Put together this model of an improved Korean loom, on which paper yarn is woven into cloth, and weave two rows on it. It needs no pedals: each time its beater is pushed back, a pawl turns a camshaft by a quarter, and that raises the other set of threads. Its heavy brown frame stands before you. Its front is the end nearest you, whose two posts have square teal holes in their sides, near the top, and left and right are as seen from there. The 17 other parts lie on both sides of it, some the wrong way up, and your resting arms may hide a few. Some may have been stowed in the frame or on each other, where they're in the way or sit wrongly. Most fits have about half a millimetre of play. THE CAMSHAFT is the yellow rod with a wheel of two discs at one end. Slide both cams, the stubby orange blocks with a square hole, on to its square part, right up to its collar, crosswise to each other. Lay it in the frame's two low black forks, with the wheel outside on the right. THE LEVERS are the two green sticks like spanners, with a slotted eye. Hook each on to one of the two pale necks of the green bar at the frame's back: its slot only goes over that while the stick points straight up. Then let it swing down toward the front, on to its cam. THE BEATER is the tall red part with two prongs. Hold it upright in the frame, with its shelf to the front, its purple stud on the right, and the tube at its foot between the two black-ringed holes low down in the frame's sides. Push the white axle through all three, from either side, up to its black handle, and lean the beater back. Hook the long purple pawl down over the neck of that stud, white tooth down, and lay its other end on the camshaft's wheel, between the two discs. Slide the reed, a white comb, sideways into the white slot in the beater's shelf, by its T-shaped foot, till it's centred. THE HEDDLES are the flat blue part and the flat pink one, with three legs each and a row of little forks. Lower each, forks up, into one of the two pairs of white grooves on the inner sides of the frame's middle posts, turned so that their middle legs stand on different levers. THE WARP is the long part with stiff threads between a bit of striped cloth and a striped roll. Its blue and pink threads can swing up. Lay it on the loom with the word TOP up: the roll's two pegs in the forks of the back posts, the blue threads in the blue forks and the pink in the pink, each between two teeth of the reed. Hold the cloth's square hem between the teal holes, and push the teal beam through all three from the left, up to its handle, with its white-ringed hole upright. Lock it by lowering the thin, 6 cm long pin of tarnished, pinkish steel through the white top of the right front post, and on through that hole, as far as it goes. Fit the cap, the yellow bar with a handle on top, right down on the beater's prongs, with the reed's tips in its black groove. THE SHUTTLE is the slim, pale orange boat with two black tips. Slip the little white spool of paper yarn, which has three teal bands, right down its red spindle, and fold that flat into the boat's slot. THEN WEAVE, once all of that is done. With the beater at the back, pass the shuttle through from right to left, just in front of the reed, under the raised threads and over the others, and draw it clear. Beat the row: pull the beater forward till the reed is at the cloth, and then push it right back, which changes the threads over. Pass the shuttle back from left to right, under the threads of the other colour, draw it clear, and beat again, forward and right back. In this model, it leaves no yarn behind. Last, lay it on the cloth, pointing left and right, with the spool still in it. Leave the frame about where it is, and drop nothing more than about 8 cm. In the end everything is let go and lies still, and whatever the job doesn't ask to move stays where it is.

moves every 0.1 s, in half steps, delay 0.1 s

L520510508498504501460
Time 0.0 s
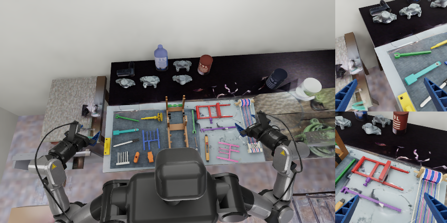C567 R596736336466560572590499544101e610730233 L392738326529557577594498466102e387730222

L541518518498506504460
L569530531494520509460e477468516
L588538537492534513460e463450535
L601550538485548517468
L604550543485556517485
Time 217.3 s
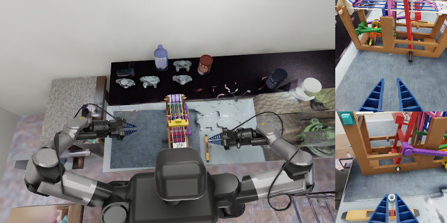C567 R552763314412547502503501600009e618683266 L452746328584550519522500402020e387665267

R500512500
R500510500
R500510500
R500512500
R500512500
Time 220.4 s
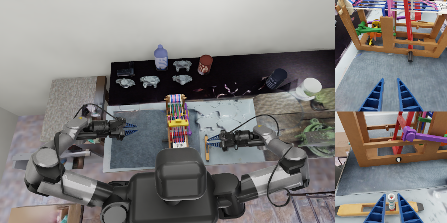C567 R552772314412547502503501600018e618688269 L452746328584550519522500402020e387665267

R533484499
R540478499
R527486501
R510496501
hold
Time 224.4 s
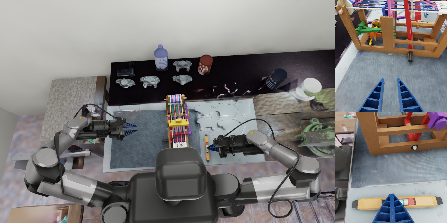C567 R551773305428569502503500600000e619677259 L452747328584550519522500402020e387665267

hold
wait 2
R502498513508488494534
R502496525515476487534
R498492533525456476524
R498492533530442470506
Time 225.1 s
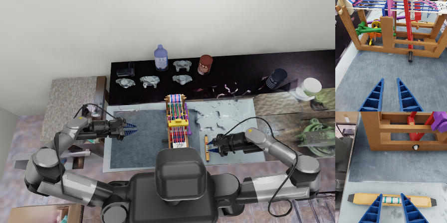C567 R552773307434575498490493599030e618678262 L452747328584550519522500402020e387665267

R495488535530432470500
R494490531528428469500
R495490535524426472500
R495490532521424474500
R495490532515420476500
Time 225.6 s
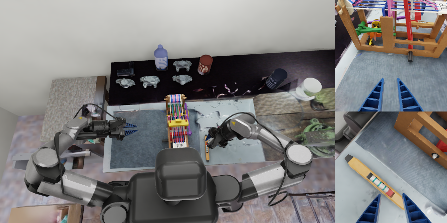C567 R553772314463592485430484570033e614681275 L452747328584550519522500402020e387665267

R495492532508420476500e455530583
R493492533504428481500e452530576
R493494529500438486500
R496494527499454488500
R495494528497466492500
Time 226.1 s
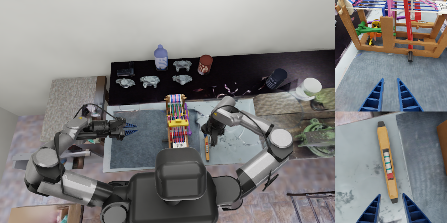C567 R554770321494597475401497513033e604686292 L452747328584550519522500402020e387665267

R497498517497484495500
R497500507e488488508
Re496486501
hold
hold
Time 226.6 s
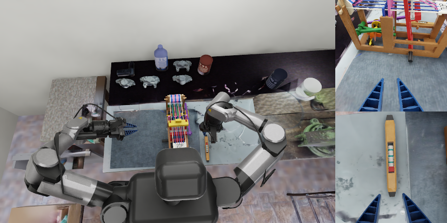C567 R553770323500597474400501502033e599685297 L452747328584550519522500402020e387665267

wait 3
R501518497
R499534496
R501546490
R499546488
R499542488e493498504
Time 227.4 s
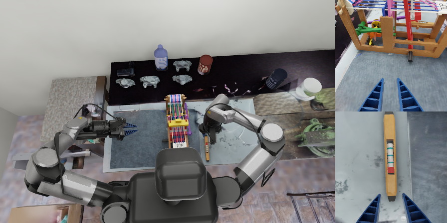C567 R553776323499597474400500503033e599687298 L452747328584550519522500402020e387665267

R499536488e492494506
R500520493
R499510496
R499504498
hold
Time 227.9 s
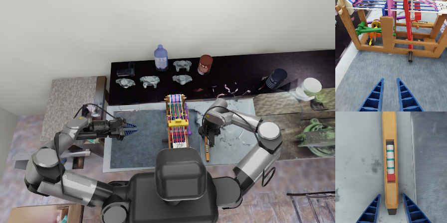C567 R553782321500597474400500503033e598687299 L452747328584550519522500402020e387665267

hold
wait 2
R500500500500500500466
R500500500500500500466
R500500500500500500480
R500500500500500500481
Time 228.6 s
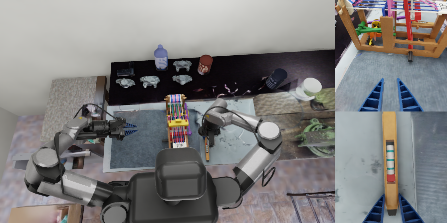C567 R553782321500597474400500502020e598687298 L452747328584550519522500402020e387665267

R500500500500500500481
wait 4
R500476500
R500452500
R501414504503506501490
R501392504504514499490
R503378508509534499490
R504376509511550498490
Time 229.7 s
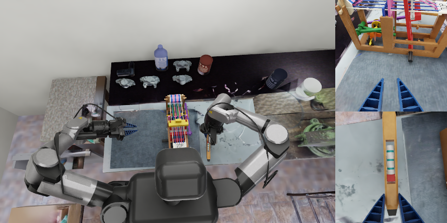C567 R553765320498597474401501512020e600680294 L452747328584550519522500402020e387665267

R507392510511564498490
R506410508509574499490
R509434506507578500490e526468449
R509448506507580503490e524476450
R509466506503580505490
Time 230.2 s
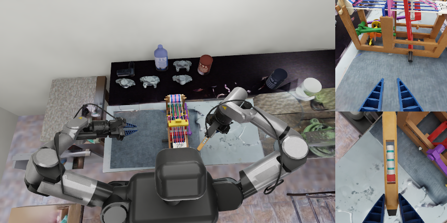C567 R554743322487598486428501570020e607671283 L452747328584550519522500402020e387665267

R508476504503578508490
R507490503498568508490
R507496503498560508490
R506506501497546507490
R506514501499530506490
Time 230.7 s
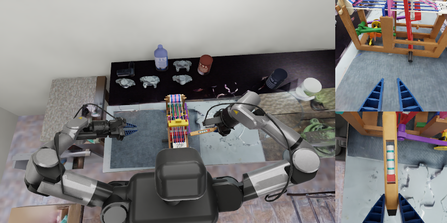C567 R556739323476597497481499598019e612670274 L452747328584550519522500402020e387665267

R503510501499516503490
R503502498
hold
hold
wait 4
R488500501497498499490 L521496495499500498515
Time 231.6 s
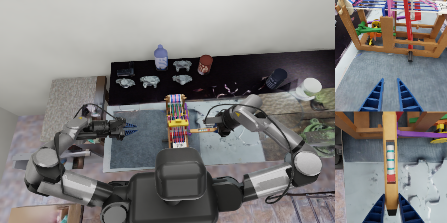C567 R556741323474597499494499600020e613670271 L452747328584550519522500402020e387665267

R478500500496498501490 L542492491499502496515
R468500500 L571482484501508487508
R467498498 L588480480502514482500
R464498497 L599482475502516477500
R463500498 L605482473502516474500
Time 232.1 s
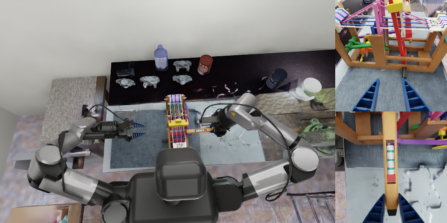C567 R551741323474596497494501600020e611670275 L467743325590541514516500401034e389666271

R457500497 L596484474502514477500
R453500498 L581486477500512483500
R450500497 L559490484501508490500
R448500499 L545494489501504494500e503514512
R447498497 L524498493e497510502
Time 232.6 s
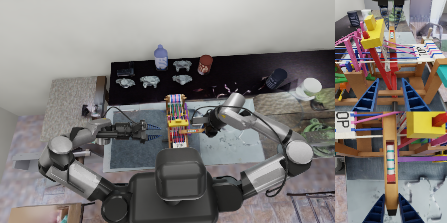C567 R540741322474596497495501600020e607668281 L487739320596527506506500400034e393670281

R447498497 L508498494
R447500497
R447500497
R452500496
R457500497
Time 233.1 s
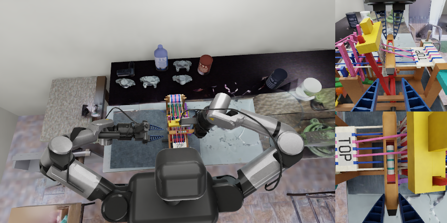C567 R527741321474596497494501600020e600667289 L489739319596526505506500400034e393672281

R476500500
R491498501
hold
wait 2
L514502500
L531506499498498501500
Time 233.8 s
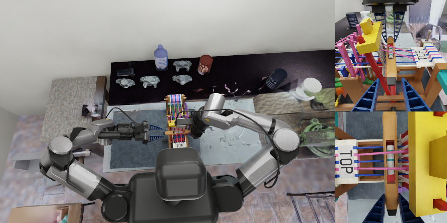C567 R523741321474596497494501600020e598666291 L489739319596526505506500400034e393672281

L534508497
L529508497
L521506498
L513504498
L504502499
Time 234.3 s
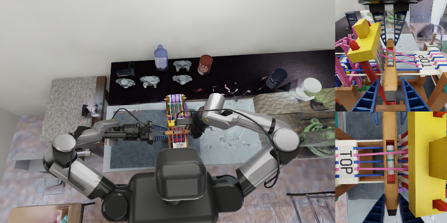C567 R523741321474596497494501600020e597666291 L496741320596526506507500400034e395673284

hold
hold
hold
L502502499499500498466
L502502499499500498466
L500500500500500500480
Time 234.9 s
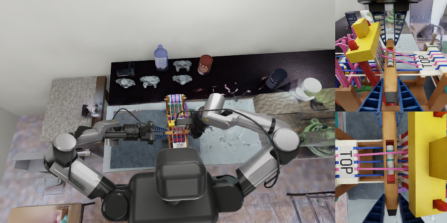C567 R523741321474596497494501600020e597666291 L496741320596526506507499400020e395673284

L500498500500500500481
L500498500500500500481
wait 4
R500500500500500500514
R500500500500500500508
R500500500500500500506
hold
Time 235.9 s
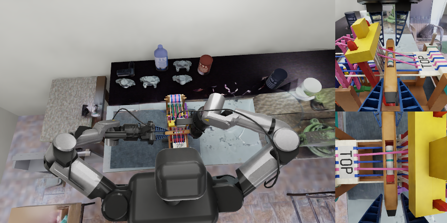C567 R523741321474596497494501600028e597666291 L496741319596526506506499400020e395673285

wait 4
R503490501
R506480501
R510466501
R513458501
R512470511497504524500 L473500499
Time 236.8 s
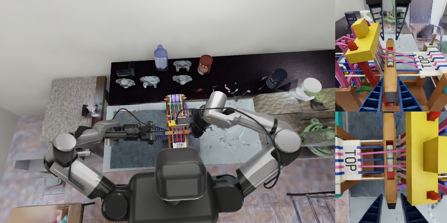C567 R524736321474596497494501600028e599666289 L496741319596526506507499400020e394673284

R509488520491508547500 L447500497
R516500523484514562500 L410502498
R513502520482514570500 L388502495
R516504520479514572500e544556458 L385502498
R518506519478514571500e528558481 L394502497
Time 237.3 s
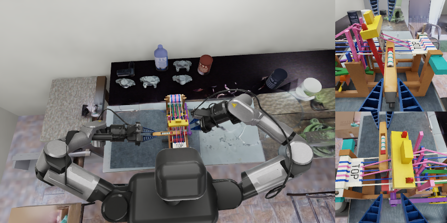C567 R524731326430571491495508600028e610674279 L477741318596526506506499400020e389672276

R517510518478512561500 L418500497
R518512517479508551500 L438502498
R511508512485504539500 L470500498
R511508512488502529500 L490502499
R506506506493500514500
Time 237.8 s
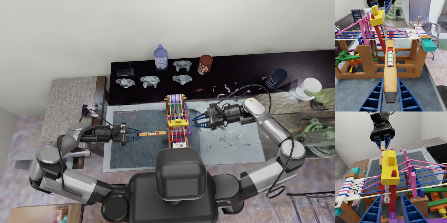C567 R527731330405529489495520598028e613685279 L461741318596526506507500400020e386672270

R504506502
hold
hold
R488510496
R475520495
R466524492
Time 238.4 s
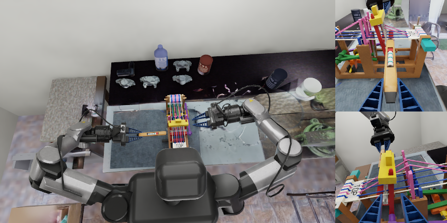C567 R527732331404526489494522597028e612688281 L461741318596526506507500400020e386672270

R464524490
R467518491
R471512493
R481506496
R488504496
